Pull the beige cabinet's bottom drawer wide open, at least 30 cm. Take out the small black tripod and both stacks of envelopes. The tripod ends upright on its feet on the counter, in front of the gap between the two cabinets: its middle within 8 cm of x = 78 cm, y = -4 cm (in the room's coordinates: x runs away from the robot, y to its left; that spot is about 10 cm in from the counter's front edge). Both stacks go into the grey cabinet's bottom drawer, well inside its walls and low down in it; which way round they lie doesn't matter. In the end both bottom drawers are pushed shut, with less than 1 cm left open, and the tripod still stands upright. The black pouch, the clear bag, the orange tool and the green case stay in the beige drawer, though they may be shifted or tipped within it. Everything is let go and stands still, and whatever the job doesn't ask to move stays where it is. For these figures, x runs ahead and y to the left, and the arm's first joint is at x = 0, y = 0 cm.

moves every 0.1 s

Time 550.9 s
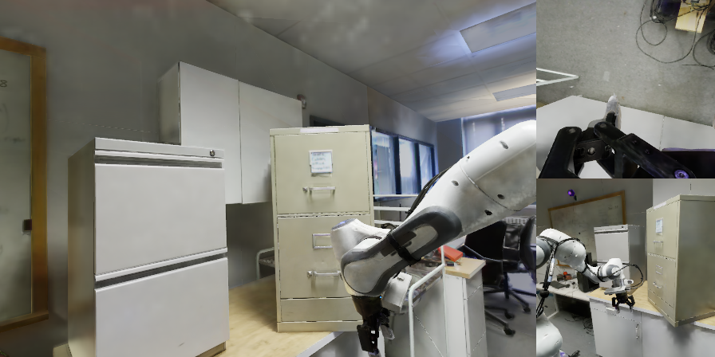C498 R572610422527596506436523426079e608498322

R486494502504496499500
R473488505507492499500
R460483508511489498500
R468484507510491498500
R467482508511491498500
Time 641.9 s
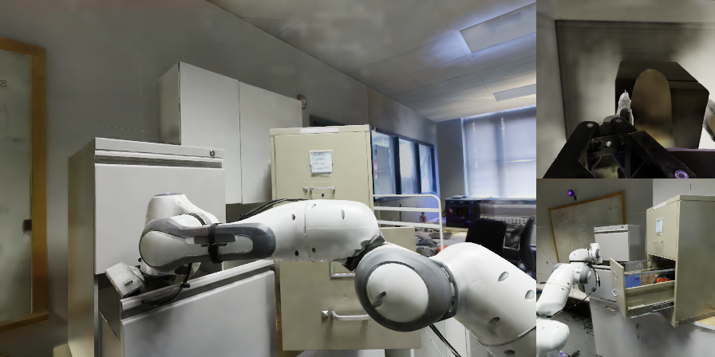C498 R427589408485598510432482571060e547537353

R501513501497498499490
R501511500497498499490
R501510499497497499490
R502510499496497498490
R502511498496497498490
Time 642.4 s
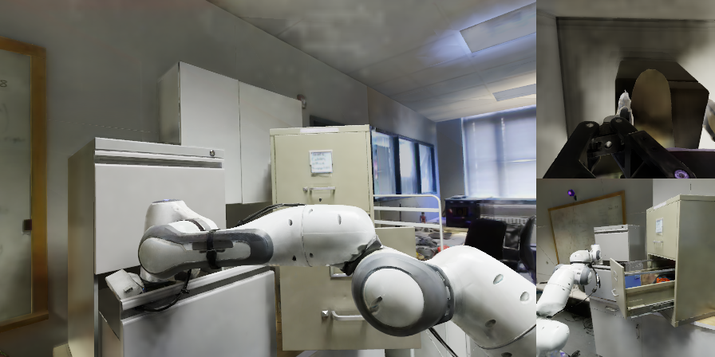C498 R428594408488599508431486571059e546539354

R501511498496498499490
R499509498496498500490
R499506497497498500490
R499504497497498500490
R499504497497497500490
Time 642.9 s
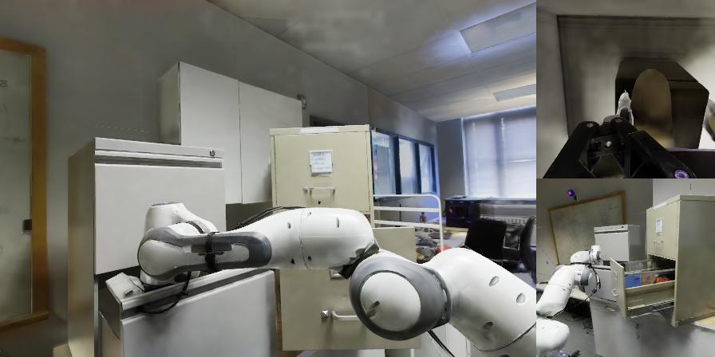C498 R429595409489599507431487572059e546541354

R499504497497497500490
R499504497497497500490
R499504498497498501490
R499504498
R499504498
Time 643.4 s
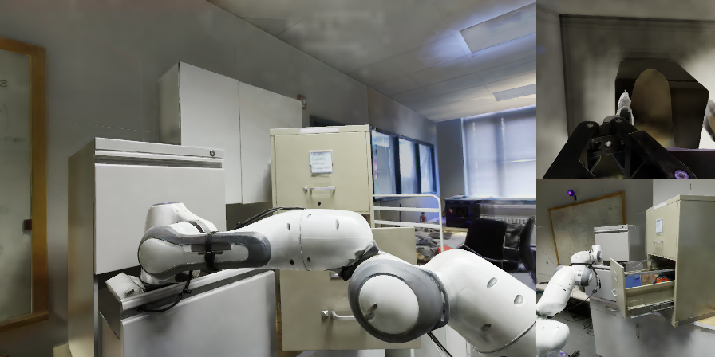C498 R428595408489599506430488570059e545542355

R499504498
R499504499
R500503499
R500503499
R500503499
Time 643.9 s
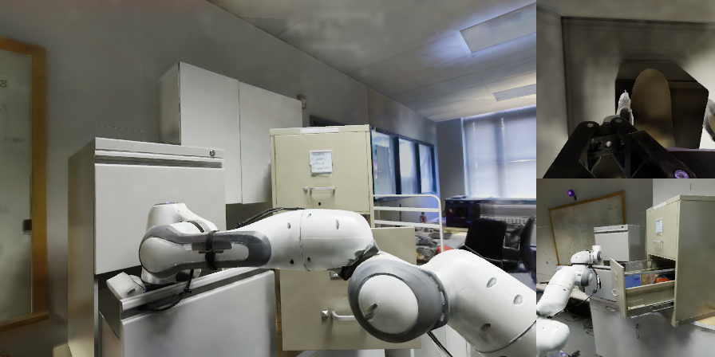C498 R428596408488599504430488570059e545542355

R500503499
R500503500
R500503500
R501503500
R501502500
R502502501
R502502501
R502502502
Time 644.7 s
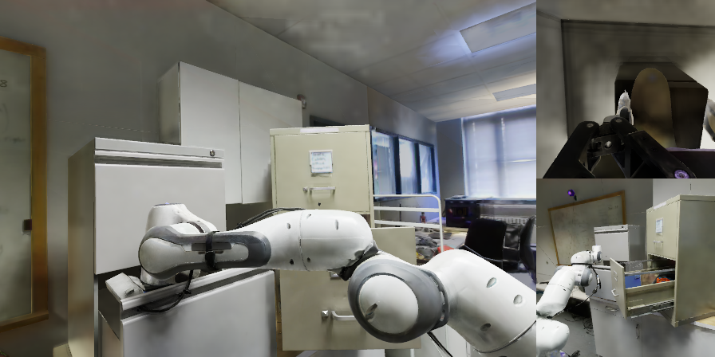C498 R428596407487599504430488570060e545542355

R502501502501501499519
R503501502501501499519
R503501502501501499519
R503500502501501499514
R502499501501501499506
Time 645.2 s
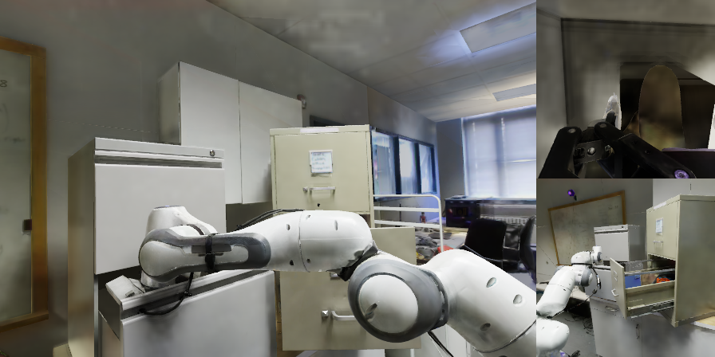C498 R428597408488599504430489570079e546542355

R501495501
R501495501
R501495501
R501495501
R501495501
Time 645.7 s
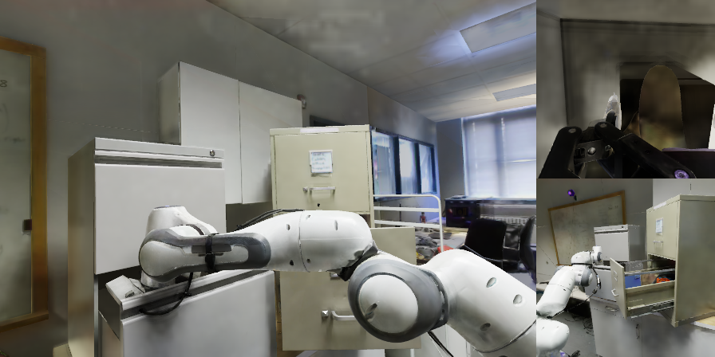C498 R428597408488599504430489571079e546542355

R501496501
R501496500
R499476503504499503500
R497455505507499506500
R501435506508498509500
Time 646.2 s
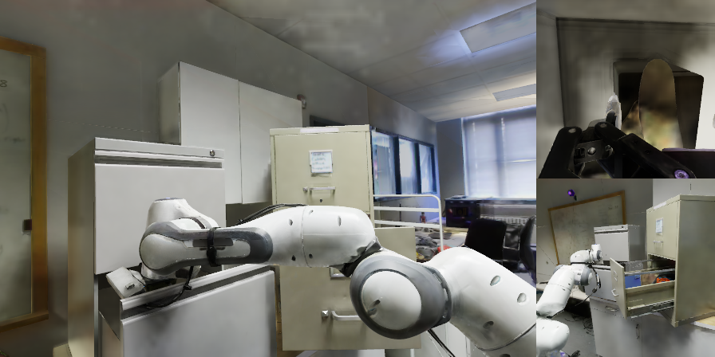C498 R427592409486599507430485570079e546540354

R506425506507497510500
R514424505505495509500
R519427506504494508500
R523431504504489507500
R526434499504484505500
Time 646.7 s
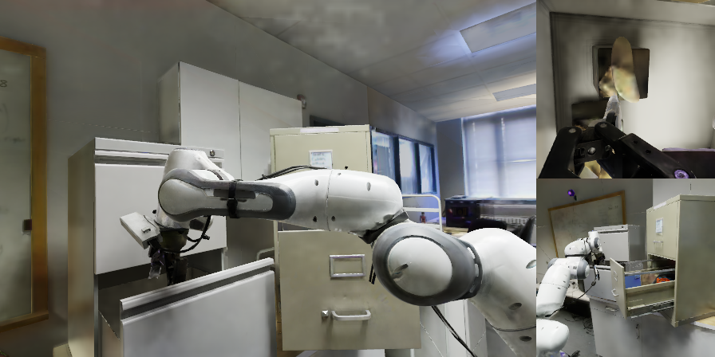C498 R431561412474595516432470566079e554528351

R526448492506478502500
R526460488508475499500
R524473485509473497500
R523482485510472496500
R522485486511472496500
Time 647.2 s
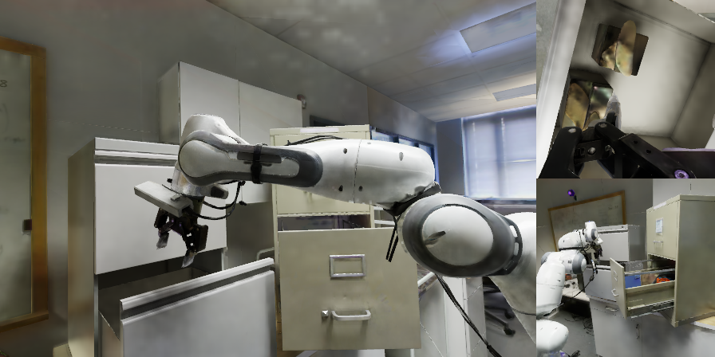C498 R439542410470593520417464543079e563518348

R522485488512472496500
R523487487513472496500
R523488486514472496500
R525494482515473495500
R527499478516474495500
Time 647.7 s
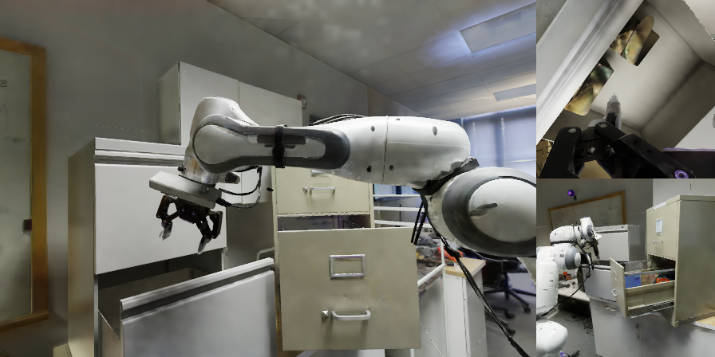C498 R447534405468591526407465506079e574509340

R529505474517474494500
R531510471519475494500
R533512470520476493500
R535513470520476493500
R536513470520476493500
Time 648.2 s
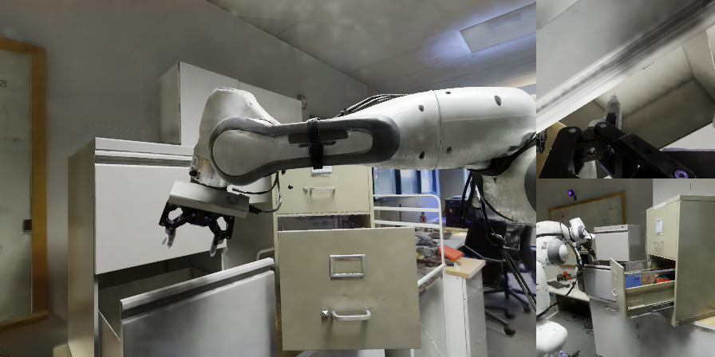C498 R455534395466588534407473477079e587502329

R536513471521476493500
R535512471521476493500
R534512470521476493500
R532520475521476494500
R530528480521476494500
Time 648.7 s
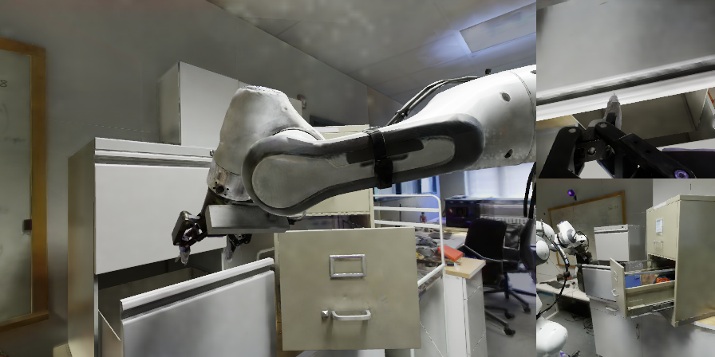C498 R466537384463582544415489449079e602498315

R521539495517481497500
R513546507512485499500
R506546515508489500500
R502538516506491501500
R497530515504492501500
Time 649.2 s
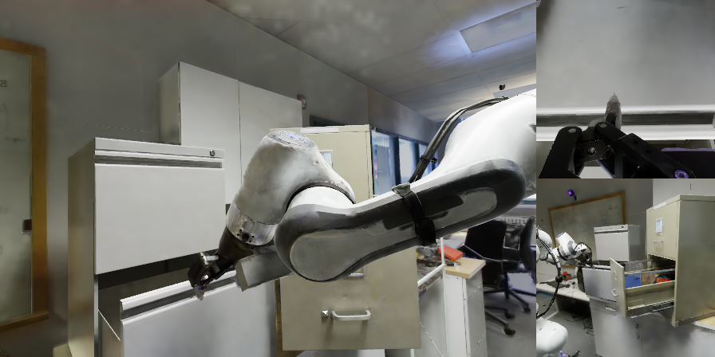C498 R472553385458577548423499436079e609499309

R494523514504493501500
R492519513504494501500
R490517512503495501500
R490515511503495501500
R490512510502495501500
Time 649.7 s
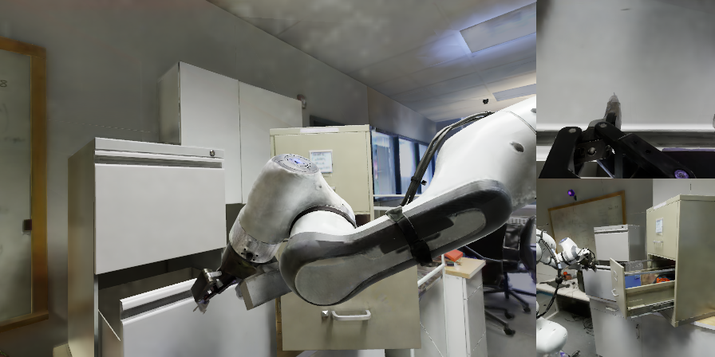C498 R471559388456576549425499434079e608499310

R490511509502496501500
R490510508502496501500
R490509508502496501500
R491509508502496501500
R491506506502496501500
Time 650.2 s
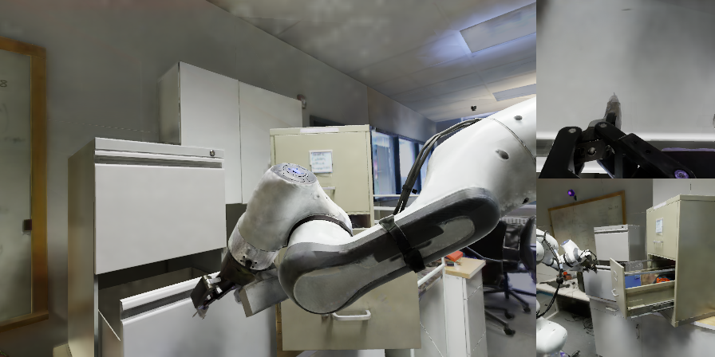C498 R470563390456576548426500433079e606498312

R492504505502497501500
R493502504502497501500
R493501503502497501500
R493501503502497501500
R493501503502497502500
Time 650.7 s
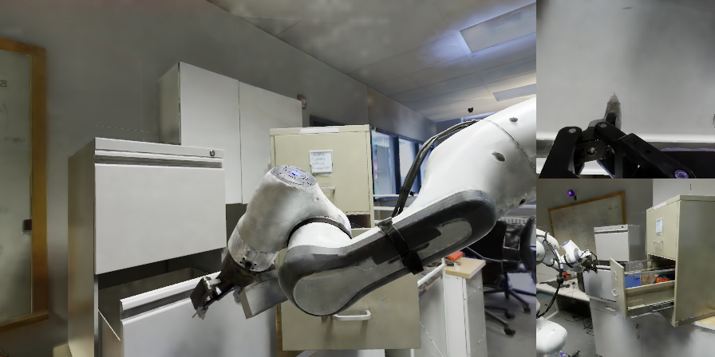C498 R470563390455575549426500432079e606498312

R494502502501497501500
R496502501
R498501500
hold
hold
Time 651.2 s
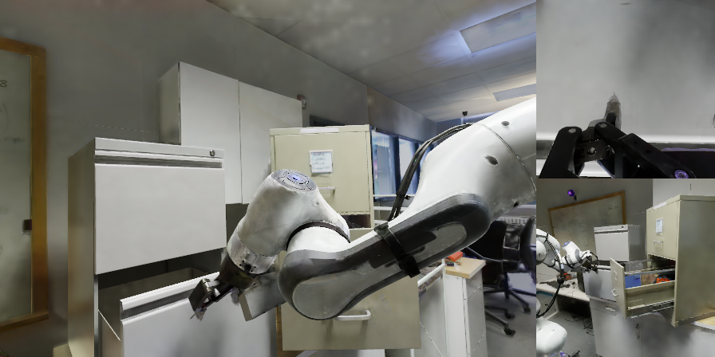C498 R468564391454574548428500431079e605498313

hold
hold
R496499504
R492499509
R487499512
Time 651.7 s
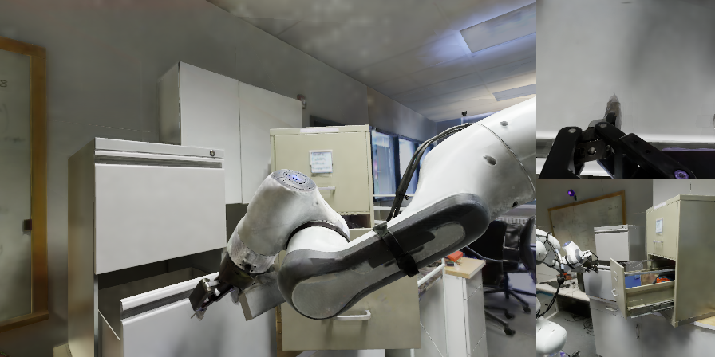C498 R468564392454574548428500431079e604498314

R484499514
R482500515
R481500516
R481500517
R481499517
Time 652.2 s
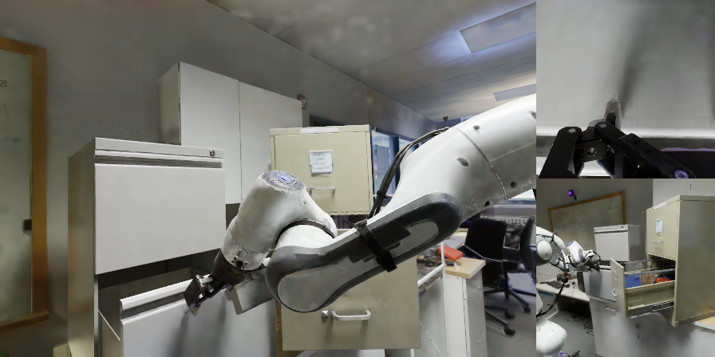C498 R464564396453575548428499431079e600499318

R476499522
R470498529
R462498537
R456498543
R453498546
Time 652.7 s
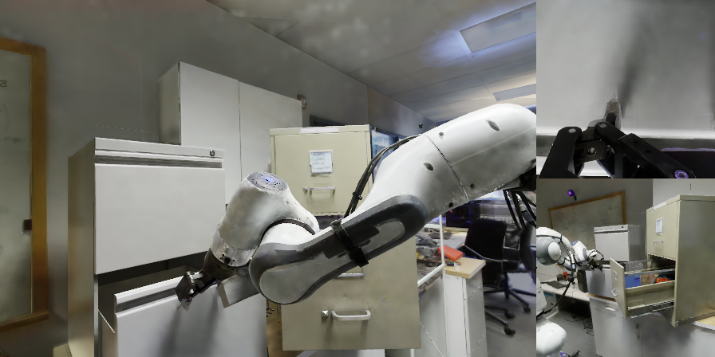C498 R457564404454575548428500430079e593500325

R451498548
R451498549
R451498548
R451499548
R451499548
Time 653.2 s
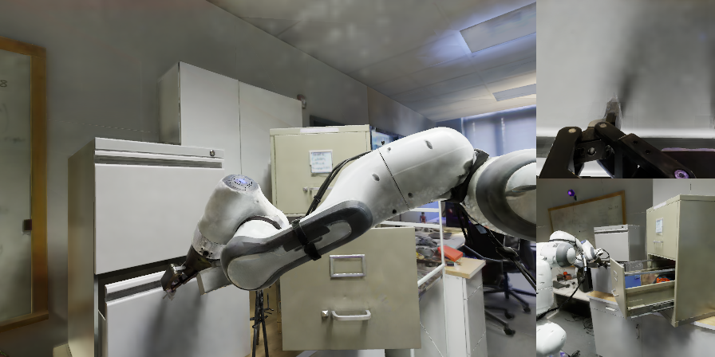C498 R445564416453575547428499431079e583504337

R452499548
R462499537
R464499535
R468499531
R472500527
